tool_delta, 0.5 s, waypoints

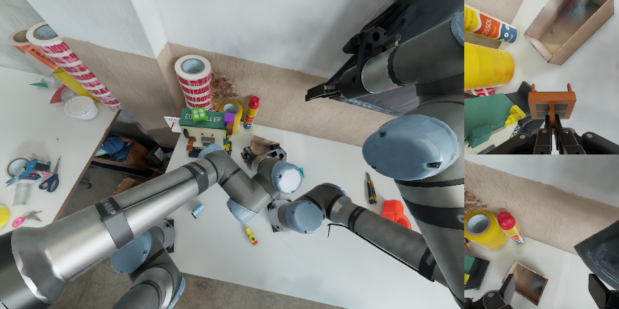R 318 337 359, -7 87 49, 99 -1 17, 87. L 108 584 221, -16 86 48, 44 49 -75, 7. Camera 762, 7 92 38, 100 -7 0

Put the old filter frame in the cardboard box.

L657507539492469577493
